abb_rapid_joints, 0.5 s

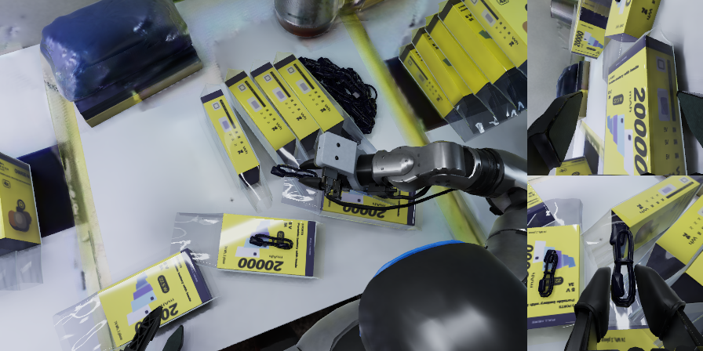R joints -50 -58 31 -36 78 56 -6, 262 -18 139, 41 70 -58, 86 -51 0, 21. L joints 27 81 -25 28 53 -53 72, 117 278 65, 71 -63 -30, -44 -8 -89, 82. Camera 90 117 762, 29 -11 -95, -35 -94 0
T_ROB_R: MoveAbsJ [-49.6,-58.3,30.6,-36.1,77.8,56.2,-6.4], vmax, fine, tool0;
T_ROB_R: g_MoveTo 21.1;
T_ROB_L: MoveAbsJ [27.1,81.3,-24.8,27.6,53.5,-53.4,71.6], vmax, fine, tool0;
T_ROB_L: g_MoveTo 81.8;

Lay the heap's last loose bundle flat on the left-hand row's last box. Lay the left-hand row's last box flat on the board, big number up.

T_ROB_R: MoveAbsJ [-69.3,-24.1,45.2,-21.4,99.9,62.5,-40.2], vmax, fine, tool0;
T_ROB_R: g_MoveTo 10.8;
T_ROB_L: MoveAbsJ [49.2,103.1,-22.6,27.1,16.7,-67.3,75.4], vmax, fine, tool0;
